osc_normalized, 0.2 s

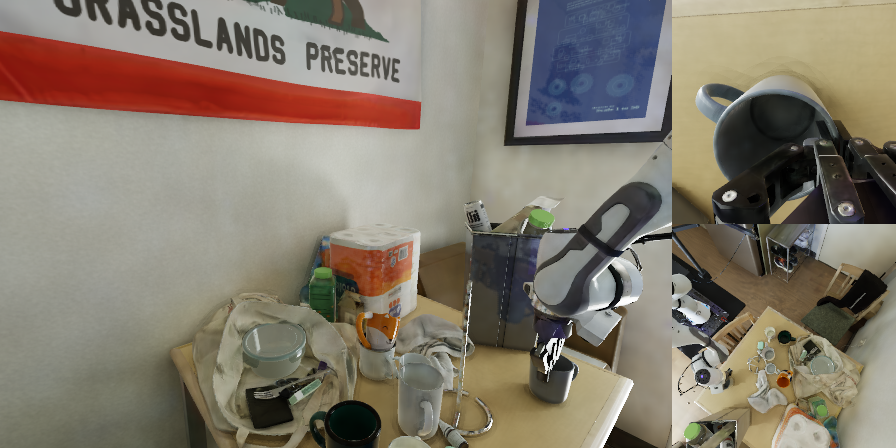R 492 -224 71, 0 -4 -100, 0 100 -4, 8. Camera 263 565 562, 77 -60 -21, -61 -79 1

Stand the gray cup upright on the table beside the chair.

[0.000, 0.000, 0.000, 0.000, 0.000, 0.000, 0.01]
